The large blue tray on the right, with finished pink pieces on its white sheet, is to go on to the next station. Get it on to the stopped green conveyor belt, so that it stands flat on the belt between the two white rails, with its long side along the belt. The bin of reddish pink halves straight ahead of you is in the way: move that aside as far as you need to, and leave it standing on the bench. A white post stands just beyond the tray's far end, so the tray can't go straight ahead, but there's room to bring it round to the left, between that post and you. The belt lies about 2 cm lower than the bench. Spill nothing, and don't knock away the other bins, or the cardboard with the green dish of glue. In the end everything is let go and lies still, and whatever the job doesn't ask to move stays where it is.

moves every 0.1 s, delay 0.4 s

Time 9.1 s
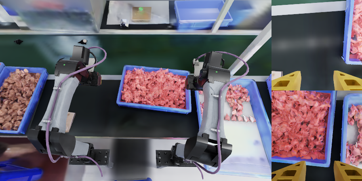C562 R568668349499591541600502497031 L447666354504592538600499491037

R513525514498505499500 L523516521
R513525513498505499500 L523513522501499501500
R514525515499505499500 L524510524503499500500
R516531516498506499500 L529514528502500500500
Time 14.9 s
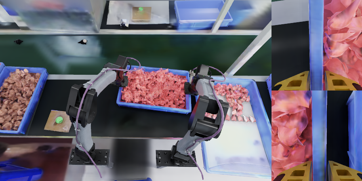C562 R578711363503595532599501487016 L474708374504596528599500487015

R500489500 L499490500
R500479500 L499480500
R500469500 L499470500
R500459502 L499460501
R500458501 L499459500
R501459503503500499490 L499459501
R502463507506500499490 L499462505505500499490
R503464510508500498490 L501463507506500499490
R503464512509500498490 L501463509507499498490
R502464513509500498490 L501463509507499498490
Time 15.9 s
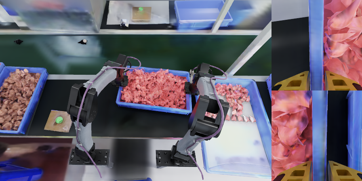C562 R578709361502596527599502487016 L474707373503597524599501487015

R503464514509500498490 L501464509507499498490
R503464514509500498490 L501464509507499498490
R504466515510500497490 L501466510508499498490
R505468518512500497490 L502469513510499498490
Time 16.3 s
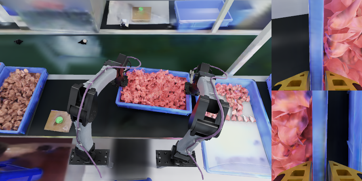C562 R578709360501597525599502487016 L474707372502598522599501486015

R506471521513500496490 L503472516511499498490
R505475519513500496490 L502474515511499498490
R504479517511500497490 L501478512509499498490
R503486513509500498490 L500483509508499499490
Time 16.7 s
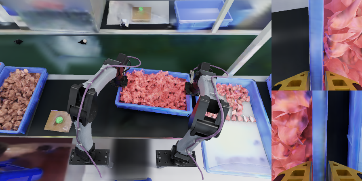C562 R578707358501598520599502487016 L474705370502598518599501486015

R502493512507500499490 L499487506506499499490
R502497510505500499490 L499491505505499500490
R502500509504500499490 L499494504503499500490
R502501506 L499497503
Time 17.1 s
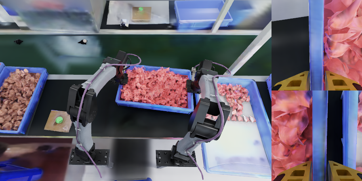C562 R579701360503596527599501487016 L475701373503597523599500486015

R503501504 L500498502
R502502503
R502502501
R501502501
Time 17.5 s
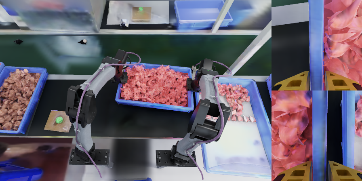C562 R578700362502595531599502488016 L474699374503596526599501487015

R501503500
R501503499
R501503499
R501503499
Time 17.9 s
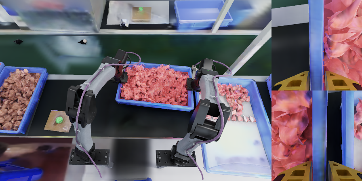C562 R578699363502595532599502488016 L474699374503596527599500487015

R501503498
R501503498
R501503498
R501503498
R501503497
R496503498 L496500499
R491503499 L491500500
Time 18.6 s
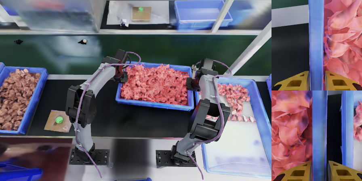C562 R578699363502594533599502488016 L474698374503596527599501488015

R479503500 L480501500
R467503501 L469501501
R458502501 L460501500
R455501499 L456503497
R460501496497501498490 L461506496499501498490
R463501494496502497490 L465509496498502497490
R465502494496502496490 L467512498498502496490
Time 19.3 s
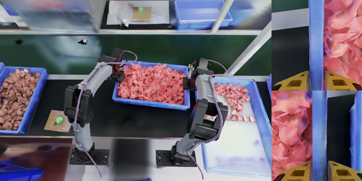C562 R572700365501594534599503488016 L467697376501596528599502488015

R464502494496502496490 L466513499498503495490
R463502495496502496490 L464512499498503495490
R462502496496502496490 L464512499499502495490
R463502498496502495490 L465511500499502495490
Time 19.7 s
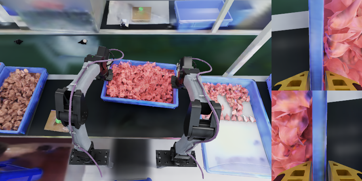C562 R556700367499594535599505490016 L452695376499596529599504489015

R463502500496501495490 L464511500499501495490
R462502503496501495490 L464511501500501495490
R462504505495501495490 L464511503500501495490
R462505505495501495490 L463510505500501495490
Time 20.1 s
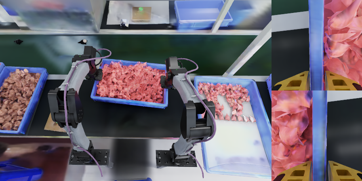C562 R541700367499594535599505489016 L437695377499596528599504489015

R462506504495502495490 L464510507500502495490
R464505503495503495490 L466511510500503495490
R465506502495504494490 L467514513500504494490
R467509501494505492490 L468520515499505493490
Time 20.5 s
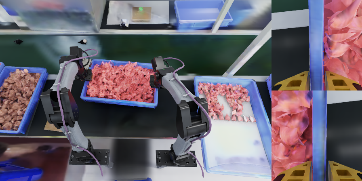C562 R527699368498593536600505492016 L422695375499596527600504491015

R469511499493505491490 L469526516498505492490
R470512498493505491490 L470528515498505491490
R470512498493505491490 L470527515499505491490
R471510498494505491490 L471526515499505491490
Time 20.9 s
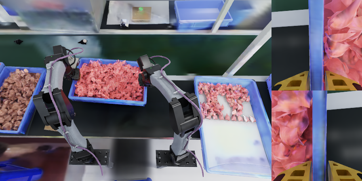C562 R510698370494593537600508495016 L406691374495596529600507494015

R470509499495505491490 L471524516500506491490
R470509498495506491490 L470524517500506491490
R471509498495506490490 L471525516500505490490
R474518497495506490490 L473535515500505490490
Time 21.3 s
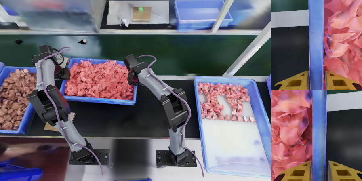C562 R496699371494593536600508495016 L391692375495596527600507494015

R478527495495506490490 L477544514500505490490
R488529493495506489490 L488546513500506489490
R500533493495506489490 L500552513500506489490
R510533494496506489490 L509552514501505489490
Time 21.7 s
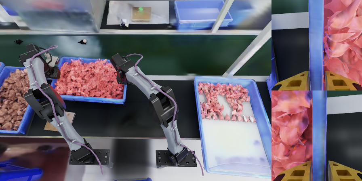C562 R480699373493593536600509496016 L376691377494596528600508495015

R515529497498505489490 L515546515502505489490
R516532498498505490490 L516548515503505489490
R516534498498505490490 L515548515503505490490
R516533498498505490490 L515548514503504490490
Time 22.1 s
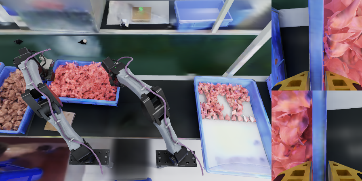C562 R471705372494594533600508495016 L367697376494597525600507494015

R515531498498505490490 L515544514503504490490
R515530499498504490490 L515541514503504490490
R514531497498504491490 L515542512502504490490
R515534497497504491490 L515543511501504490490
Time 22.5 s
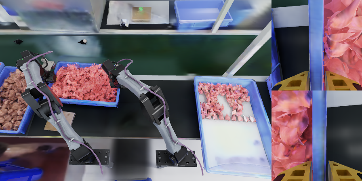C562 R471710372495594533600508494016 L367703376495597525600506494015

R515536496496503491490 L516546509501504490490
R515536495496503491490 L516546508500503490490
R515536495496503491490 L516545508500503490490
R515536495495503491490 L517541507500503490490
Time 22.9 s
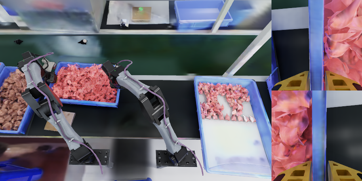C562 R471710372495594535599508493016 L367704378496596528600507493015

R515536495495503491490 L517540507500503490490
R515536495495503491490 L517540507500504490490
R515536495495503491490 L518536507499504490490
R516535495494503491490 L518534507499504490490
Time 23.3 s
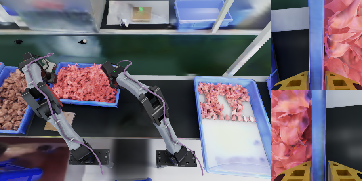C562 R471710372495593536599508493016 L366706378495596528600507493016

R516535495494503491490 L518534507499504490490
R516535495494503491490 L518533507499504491490
R516535495494503492490 L518531507499504491490
R515534495494503492490 L518531507499504491490
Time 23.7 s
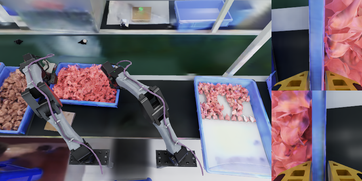C562 R471710372496593537600507494016 L366707378496596528600506494016

R515534495494503492490 L518530507499504491490
R515534495493503492490 L518530506499504491490
R515534494493502493490 L517530506500504492490
R515527492493502493531 L517525505500504491521
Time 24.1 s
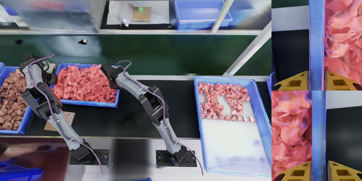C562 R471710372496593538600506494016 L366708378496596528600506494016

R515519489493502493531 L518521503499504491521
R515499479492501492524 L517508498499504491517
R518483459486498488500 L517499482494502490500
R526467445484496487500 L514485471493501490500
R534449437484495487500 L513474464492501489500
R532460440484494487500 L515485465490501489500
